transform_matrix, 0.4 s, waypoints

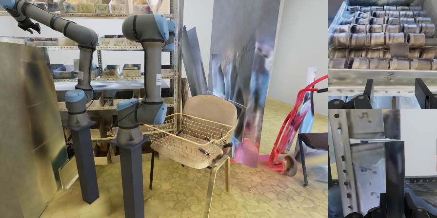R 671 -72 815, 80 60 -8, 8 2 100, 21. L 78 757 826, 69 55 -47, 63 -78 0, 50. Camera -669 -865 647, 82 49 -29, 52 -86 0
right matrix: -0.597 0.083 0.798 0.671 0.801 0.017 0.598 -0.072 0.036 0.996 -0.077 0.815; gripper: 0.021
left matrix: 0.364 0.625 0.690 0.078 0.290 -0.780 0.554 0.757 0.885 -0.001 -0.466 0.826; gripper: 0.050

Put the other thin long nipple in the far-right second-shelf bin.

right matrix: -0.600 0.047 0.799 0.701 0.800 0.010 0.600 -0.051 0.020 0.999 -0.044 0.829; gripper: 0.000
left matrix: 0.364 0.627 0.689 0.078 0.291 -0.779 0.556 0.757 0.885 -0.002 -0.466 0.826
